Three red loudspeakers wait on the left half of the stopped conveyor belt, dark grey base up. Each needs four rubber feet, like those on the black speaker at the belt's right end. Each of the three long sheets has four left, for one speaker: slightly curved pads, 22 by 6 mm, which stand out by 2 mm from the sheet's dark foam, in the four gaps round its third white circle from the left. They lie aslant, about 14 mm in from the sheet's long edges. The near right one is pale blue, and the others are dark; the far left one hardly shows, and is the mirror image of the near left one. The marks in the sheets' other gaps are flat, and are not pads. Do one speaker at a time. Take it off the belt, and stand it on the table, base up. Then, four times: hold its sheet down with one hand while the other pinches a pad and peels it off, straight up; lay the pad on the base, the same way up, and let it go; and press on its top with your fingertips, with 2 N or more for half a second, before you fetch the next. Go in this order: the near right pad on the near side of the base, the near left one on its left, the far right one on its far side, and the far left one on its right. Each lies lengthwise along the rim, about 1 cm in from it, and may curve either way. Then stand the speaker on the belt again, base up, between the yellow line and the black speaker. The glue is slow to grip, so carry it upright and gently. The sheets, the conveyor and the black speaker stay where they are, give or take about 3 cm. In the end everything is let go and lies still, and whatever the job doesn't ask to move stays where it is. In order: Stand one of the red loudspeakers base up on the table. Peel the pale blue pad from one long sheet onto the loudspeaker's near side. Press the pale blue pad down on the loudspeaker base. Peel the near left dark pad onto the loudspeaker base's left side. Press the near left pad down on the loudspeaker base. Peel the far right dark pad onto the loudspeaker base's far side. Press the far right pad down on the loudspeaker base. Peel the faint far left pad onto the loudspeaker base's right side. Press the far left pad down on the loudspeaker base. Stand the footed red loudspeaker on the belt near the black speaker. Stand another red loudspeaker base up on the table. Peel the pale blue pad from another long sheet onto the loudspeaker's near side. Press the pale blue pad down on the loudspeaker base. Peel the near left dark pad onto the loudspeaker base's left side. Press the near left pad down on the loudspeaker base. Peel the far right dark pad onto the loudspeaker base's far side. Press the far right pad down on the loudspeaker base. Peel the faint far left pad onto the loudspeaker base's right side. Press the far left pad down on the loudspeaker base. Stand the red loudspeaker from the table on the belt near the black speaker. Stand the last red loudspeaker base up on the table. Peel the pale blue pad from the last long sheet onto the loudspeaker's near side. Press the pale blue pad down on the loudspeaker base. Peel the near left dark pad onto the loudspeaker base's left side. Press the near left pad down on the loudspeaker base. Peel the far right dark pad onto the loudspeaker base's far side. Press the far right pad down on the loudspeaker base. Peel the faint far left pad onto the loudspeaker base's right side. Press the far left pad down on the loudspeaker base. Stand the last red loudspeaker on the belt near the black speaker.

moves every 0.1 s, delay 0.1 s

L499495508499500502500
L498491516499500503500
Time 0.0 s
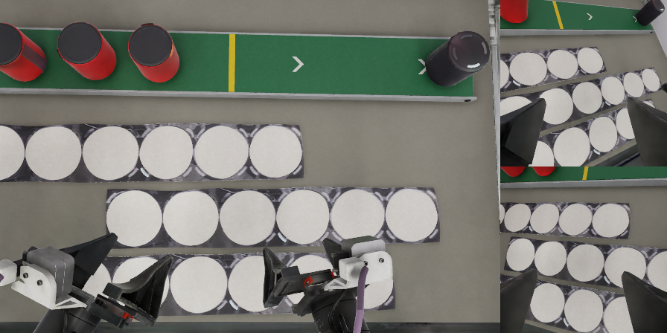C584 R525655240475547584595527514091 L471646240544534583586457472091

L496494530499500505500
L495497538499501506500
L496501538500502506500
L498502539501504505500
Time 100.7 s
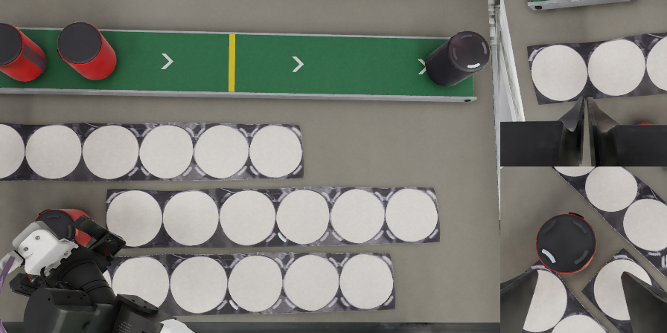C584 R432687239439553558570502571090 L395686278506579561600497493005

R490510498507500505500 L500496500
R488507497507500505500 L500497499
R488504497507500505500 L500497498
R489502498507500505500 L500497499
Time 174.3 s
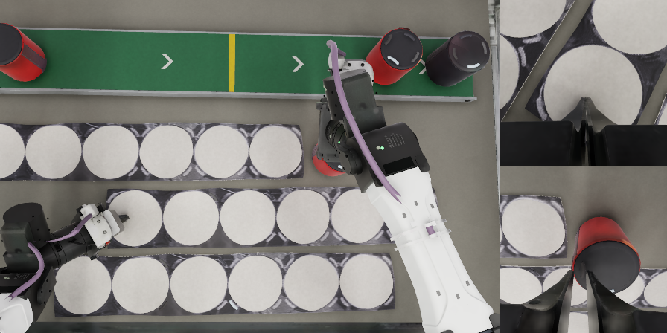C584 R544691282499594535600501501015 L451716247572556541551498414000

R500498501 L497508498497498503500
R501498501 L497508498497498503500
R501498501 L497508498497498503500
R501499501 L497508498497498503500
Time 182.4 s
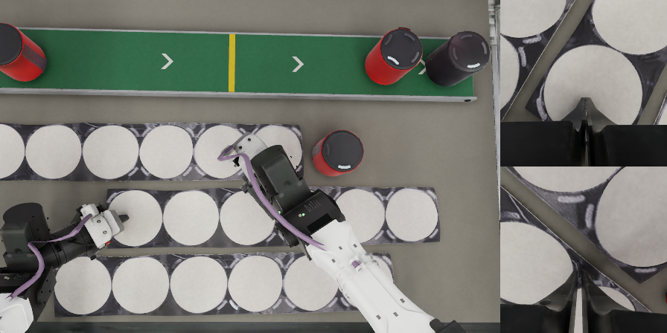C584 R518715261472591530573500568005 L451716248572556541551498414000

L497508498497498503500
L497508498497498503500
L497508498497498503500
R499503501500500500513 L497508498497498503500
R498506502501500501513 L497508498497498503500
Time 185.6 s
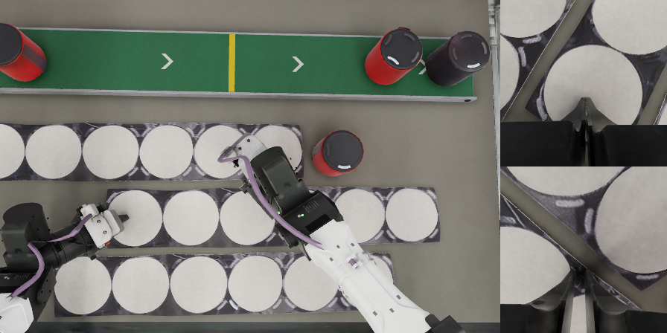C584 R518717262471591531573500568008 L451716248572556541551498414000

R501502498 L496508498497498503500
R501502498 L497508498497498502500
R501501498 L497508498497498502500
R501501498 L497508498497498502500
R501502498 L497508498497498503500
R500491500502501500497 L497508498497498503500
R499481503504501502497 L496508498497498503500
R498471505507501504497 L497508498497498502500
R496461506509501505497 L497508498497498502500
R499452509508498505497 L497508498497498502500
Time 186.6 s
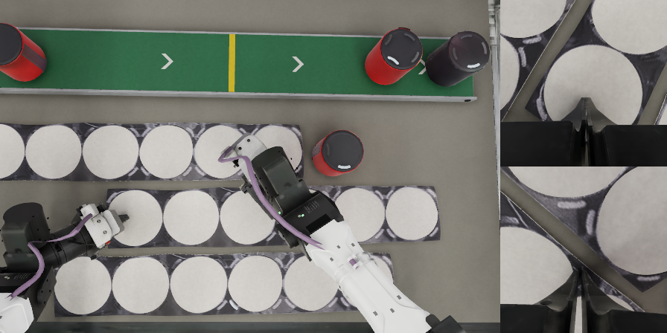C584 R518717262470590531573500568004 L451716248572556541551498414000

R502445511507494504497 L496508498497498503500
R513439518505487503497 L497508498497498503500
R523436524503481501497 L497508498497498503500
R534435528502476500497 L497508498497498503500
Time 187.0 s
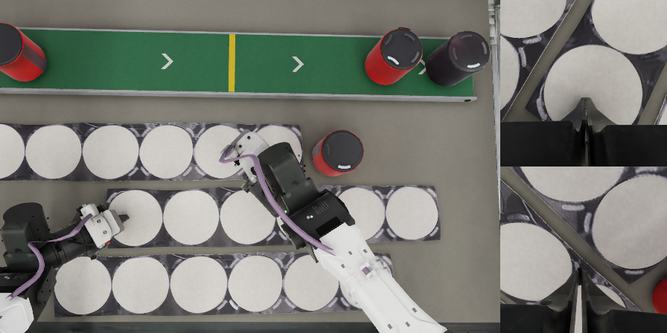C584 R518708265466589532568500573004 L451716248572556541551498414000

R539438525501472499497 L497508498497498502500
R537451517498471497497 L497507498497498502500
R535465509495471496497 L497508498497498502500
R529475501494474496497 L497508498497498503500
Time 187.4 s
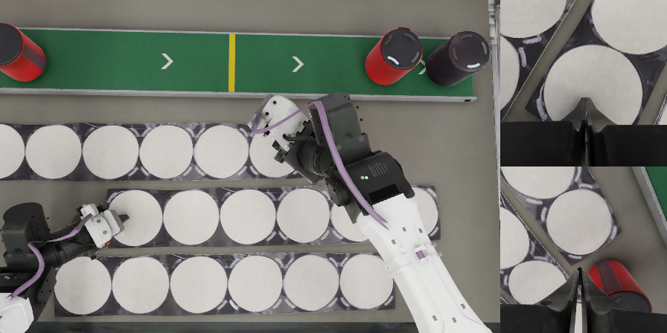C584 R530691279460587528553497585004 L451716248572556541551498414000

R529477500494474496497 L496508498497498503500
R529474502495475497497 L496508498497498503500
R527474504497477498497 L497508498497498502500
R525482500496478498497 L497508498497498502500
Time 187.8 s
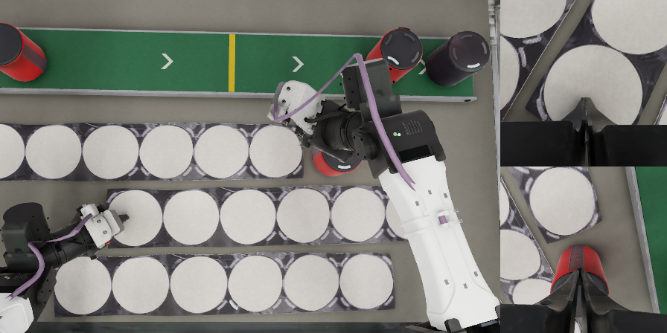C584 R538687285459589517533498594004 L451716248572556541551498414000

R521488494495479498497 L497508498497498503500
R516491493496480499497 L497508498497498503500
R513491492496483500497 L496508498497498503500
R509492489497487500497 L497508498497498502500
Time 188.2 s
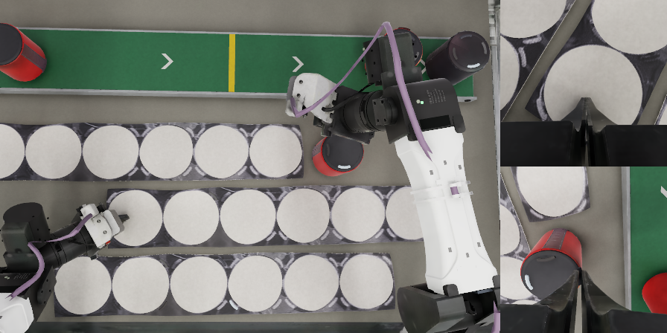C584 R545688290459591508516498599004 L451716248572556541551498414000

R505492488498490500497 L497508498497498502500
R502493487498491501497 L497508498497498502500
R500495489498492501497 L496508498497498503500
R500498489498493501497 L497508498497498503500
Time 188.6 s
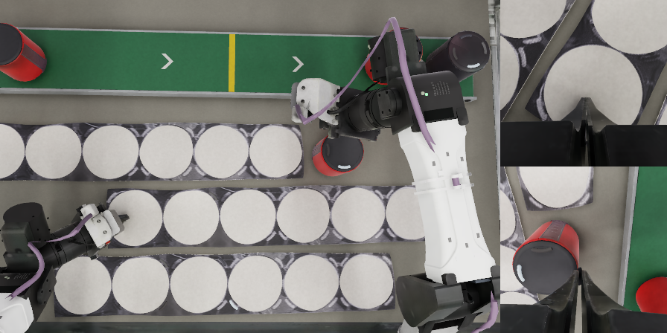C584 R547689290459591504506498600004 L451716248572556541551498414000

R501499490497494501497 L497508498497498503500
R501497489497496501497 L497508498497498503500
R500493491498498501497 L497508498497498502500
R500491490 L497508498497498502500
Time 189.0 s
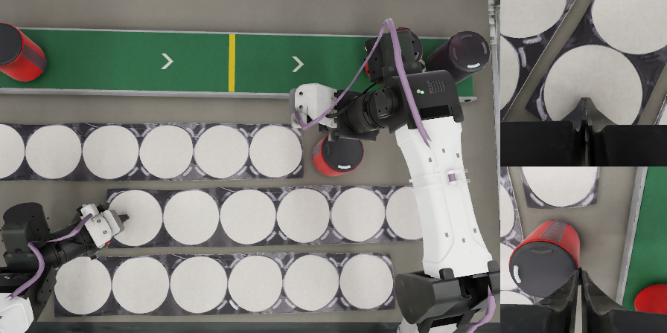C584 R547691290460591501501499600004 L451716248572556541551498414000

R500490490 L497508498497499502500
R500490491 L497508498497498503500
R500488492 L497508498497498503500
R500488493 L497508498497498503500
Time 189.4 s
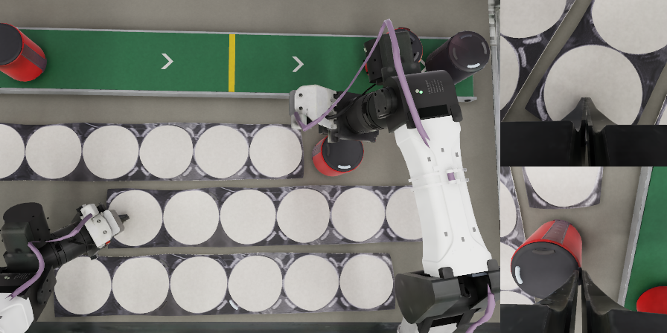C584 R547692289459591500500500600004 L451716248572556541551498414000

R501488496 L497508498497498502500
R501489498 L497508498497498502500
R501489501 L497508498497498502500
R500490502503500501497 L496508498497498503500
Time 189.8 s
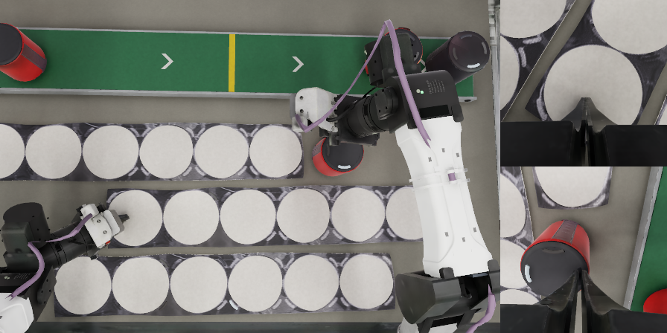C584 R547691287459591497500503600004 L451716248572556541551498414000

R499493502 L496508498497498503500
R499497502 L497508498497498503500
R500500502 L497508498497498503500
L497508498497498502500
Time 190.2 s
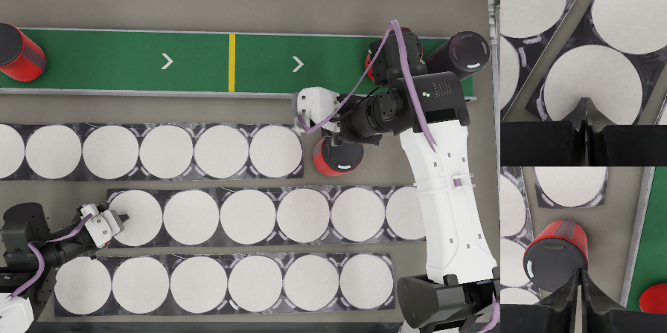C584 R547689287458591499500501600004 L451716248572556541551498414000

L497508498497498502500
R500502501 L497508498497498502500
R500502501 L497508498497498503500
R500502501 L497508498497498503500
R500503500 L496508498497498503500
R500503500 L497508498497498502500
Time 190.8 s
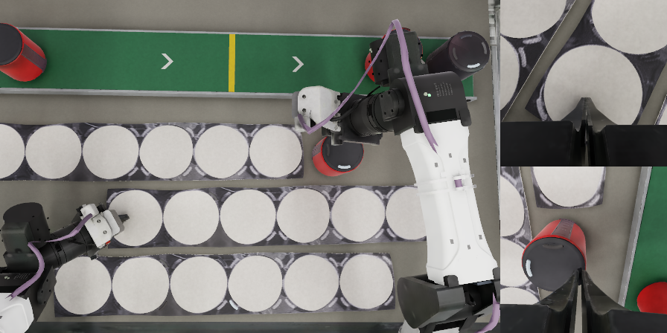C584 R547688287458591500500500600004 L451716248572556541551498414000

R500503500 L497508498497498502500
R500503499 L497508498497498502500
R500503500 L497508498497498503500
R500503499 L497508498497498503500
R500507501 L496508498497498503500
R500510501501500500497 L497508498497498502500
R500511502 L497508498497498502500
R501513501 L497508498497498503500
R500507503502500500497 L496508498497498503500
